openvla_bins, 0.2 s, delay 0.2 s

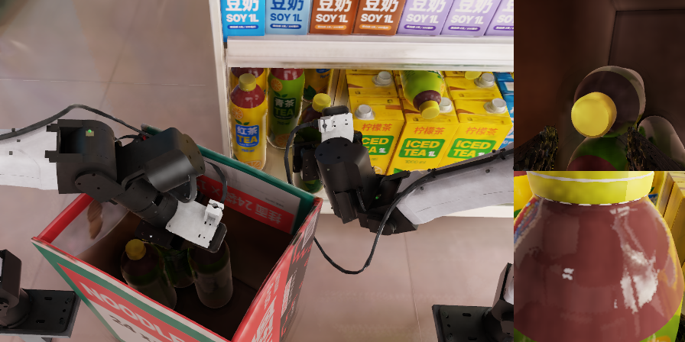R 113 -69 849, -17 -63 76, 98 -15 10, 77. L -100 96 737, 40 46 80, -39 87 -31, 45. Camera 925, 0 -60 -80

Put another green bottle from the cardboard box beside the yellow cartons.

131 146 136 126 128 123 206 130 131 132 127 125 130 122
